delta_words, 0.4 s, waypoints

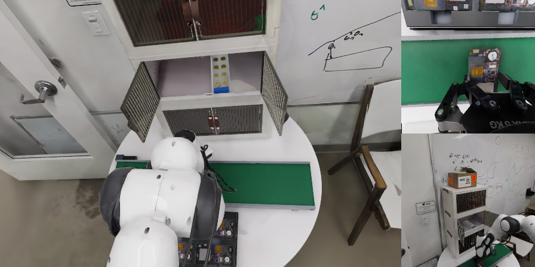R -187 1096 468, -4 100 1, -99 -4 9, 68. Camera 1166, -13 84 53, 99 15 0

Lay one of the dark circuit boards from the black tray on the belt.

R right 1 down 3 near 1 tipaway 0 close 27
